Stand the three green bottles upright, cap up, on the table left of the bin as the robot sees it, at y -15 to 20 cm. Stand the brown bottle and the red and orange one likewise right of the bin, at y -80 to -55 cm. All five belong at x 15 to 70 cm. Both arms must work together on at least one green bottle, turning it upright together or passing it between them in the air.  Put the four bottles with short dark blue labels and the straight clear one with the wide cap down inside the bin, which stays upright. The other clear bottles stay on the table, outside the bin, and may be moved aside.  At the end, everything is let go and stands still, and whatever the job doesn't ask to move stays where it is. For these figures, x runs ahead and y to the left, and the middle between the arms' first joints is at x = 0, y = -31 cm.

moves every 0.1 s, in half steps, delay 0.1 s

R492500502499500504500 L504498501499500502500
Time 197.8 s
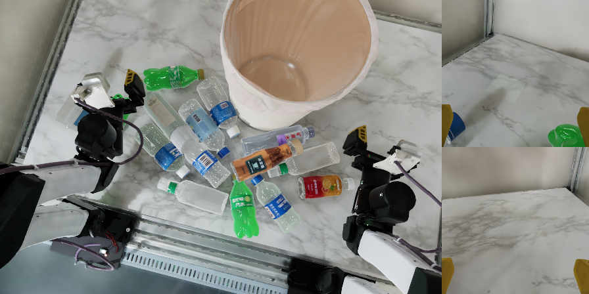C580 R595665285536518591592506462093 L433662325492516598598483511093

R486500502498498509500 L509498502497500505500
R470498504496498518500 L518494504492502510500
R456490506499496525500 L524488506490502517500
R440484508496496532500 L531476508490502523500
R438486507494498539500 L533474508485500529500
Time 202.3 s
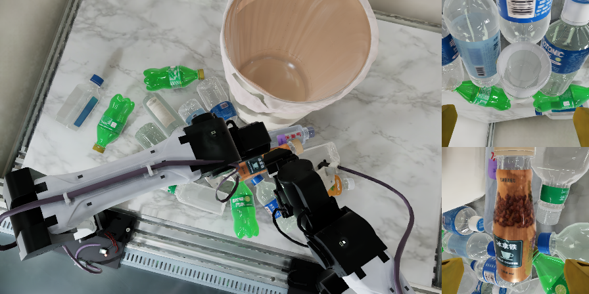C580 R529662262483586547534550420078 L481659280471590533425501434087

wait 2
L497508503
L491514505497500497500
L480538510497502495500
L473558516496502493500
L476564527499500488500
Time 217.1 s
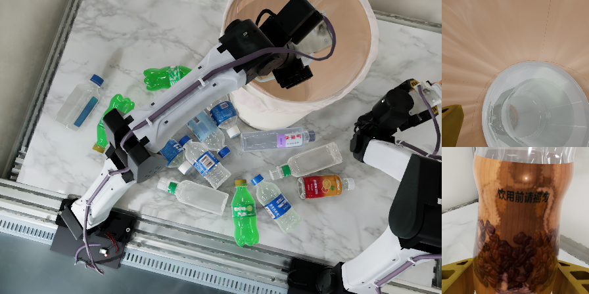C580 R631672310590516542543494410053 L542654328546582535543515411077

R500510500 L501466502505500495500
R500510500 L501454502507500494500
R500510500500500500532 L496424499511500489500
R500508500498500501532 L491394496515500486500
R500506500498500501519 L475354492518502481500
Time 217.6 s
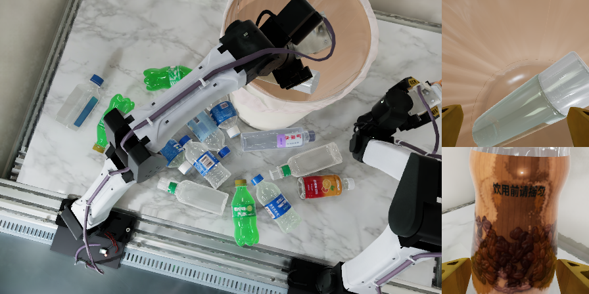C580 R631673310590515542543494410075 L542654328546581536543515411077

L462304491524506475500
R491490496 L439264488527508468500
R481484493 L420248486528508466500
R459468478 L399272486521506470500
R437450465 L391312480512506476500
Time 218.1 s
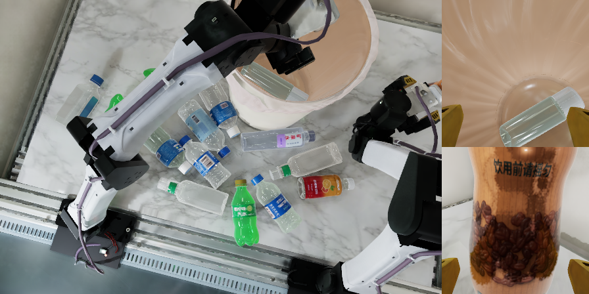C580 R631674309589516542543492410084 L536626328558569542544517412077

R404416451504500499500 L383364474500508485500
R389388441506502498500 L376394469494510491500
R380394425496496499500 L368410465493512496509
R378420411481492499500 L362412458495512497509
R386458398463484500500 L369426452499514502508
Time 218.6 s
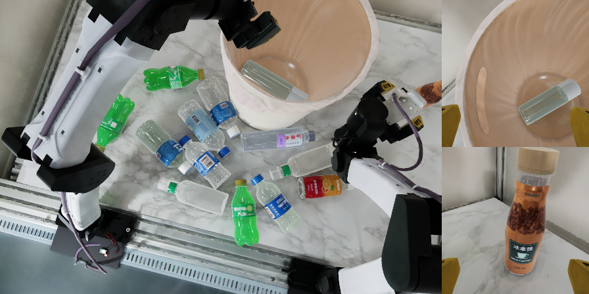C580 R608662302586518549551490414084 L516608331563566541546511412084

R391484397452478498500 L379442450500516506500
R399502393446470500500 L394476452502520516500
R404512389442464499500 L406504457503522526500
R407520386440458502500 L411534462504526536500
R405528387441450504500 L414548465505530542500
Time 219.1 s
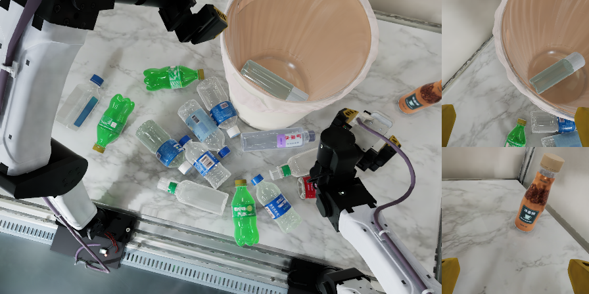C580 R584655286572531561569471433084 L496605330561570537540513409089

R404538381439444506500 L415566469502532547500
R405544377439438506500 L416572473500532548500
R407546370438434508500 L417582477497530551500
R410546365439432510500 L416596481494526553500
R414546359439430512500 L421610484487522553500
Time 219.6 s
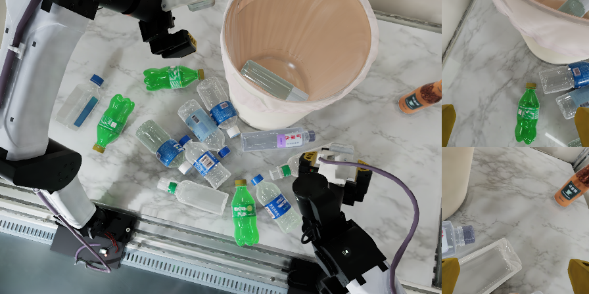C580 R562657268541554573590462478084 L484622330546585525521517404089

R418544356441428512500 L424622487482516555500
R425538361445428511500 L433624489477510552500
R431532365449426510500 L440628491474506550500
R446524384456436506500 L443626488474502549500
R456516400464442506500 L447618487475500546500
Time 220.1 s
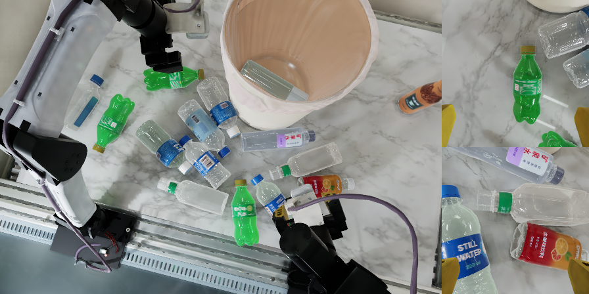C580 R543664244502578562590471534084 L476646330523596512511510401089

R472506427474458503500 L451602488480498541500
R481498445483468505500 L458592489483498538500
R491492465490480503500 L466568489488498532500
R496488478495488503500 L473550491492498525500
R501486487499494502500 L475526490495498520500
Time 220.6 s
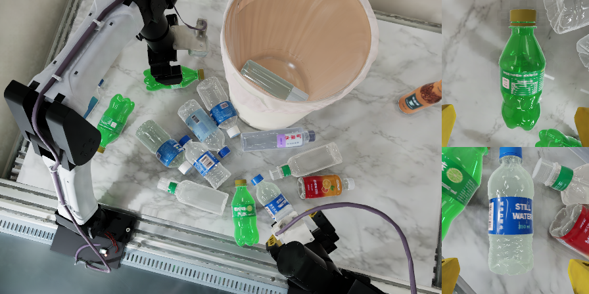C580 R538668233488587549579479557084 L470665330505600501512501401089

R502484491 L480512487496500516500
R500484494 L482504486495500514500
R500482494 L483504484495502512500
R501486496 L483504484495502512500
R501492498 L485502483495502512500
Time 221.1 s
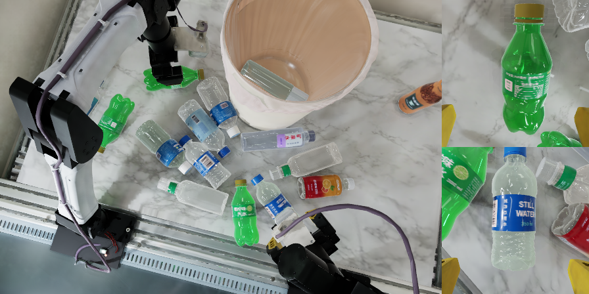C580 R538667232487587548579479558084 L469667331503600501513501401089

L485502483494502510500
L489502482494502508500
L491502482493502506500
L491502484493502504500
L494502487
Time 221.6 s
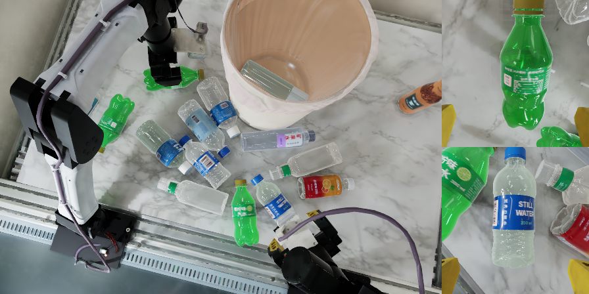C580 R538666232486586549579480559084 L468668330499600501513501401089

L496500493
hold
hold
hold
hold
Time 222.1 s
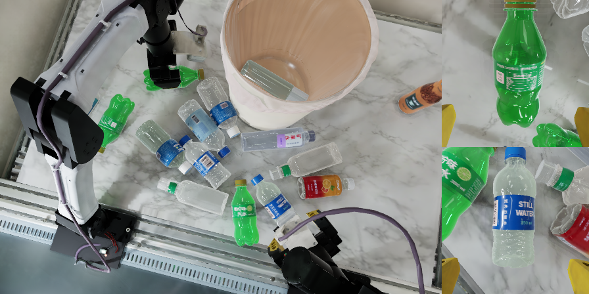C580 R538666232485586549578480559084 L467668329498600499513499401089

R501510502 L498506501
R501522504 L496512499
R503552510 L489524499
R504584515 L491528505507500496500
R507598519 L495536514515500494500
R498588523 L501534527520500490500
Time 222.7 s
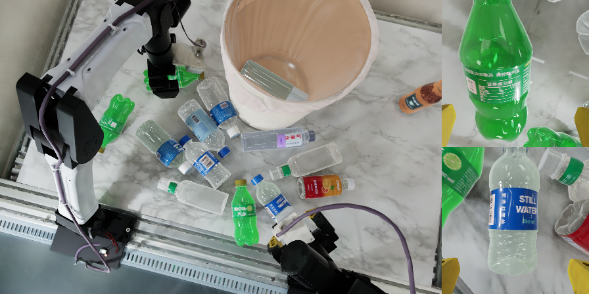C580 R540673233488587547578479559084 L465677323493599490512491401089

R488568526504498507500 L506524538524498487500
R488558524504498507500 L512516544525498487500
R489544520504498507500 L513514546525498487500
R492536515506498507500 L510516543524498489500
R492524510505498505494 L509512541522498490500
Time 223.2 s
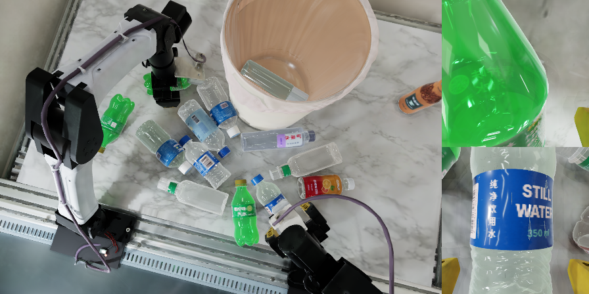C580 R540685236487587547579480558084 L464688322494599491512491401089

R497520505503500503494 L508506539520498490500
R501516502501500502490 L508498537518498491494
R504516499501500502493 L507498533516498491493
R506518498500500500489 L504496532514498492489
R505518497500500500492 L505494528512498492493
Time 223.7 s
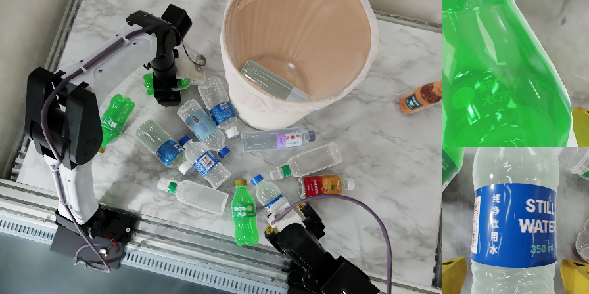C580 R539686237485586549578480559071 L464691324494600495512495401081

R503512497500502500479 L505494526512498492489
R500502500501502502483 L506492521511498493492
R498496501501502502491 L505492519509500494477
R500496500500500500494 L506490515507500494481
R499484498500500500494 L505486509505500495490
